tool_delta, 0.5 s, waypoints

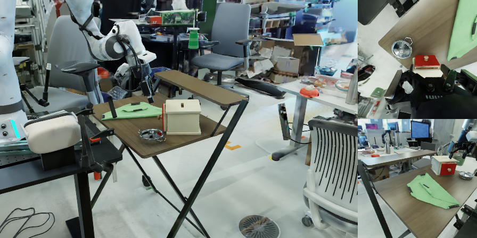R -112 485 1337, 30 95 1, -2 0 100, 89. Camera 630, 0 40 92, 100 -1 0

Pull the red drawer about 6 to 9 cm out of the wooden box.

R505514561500500500500
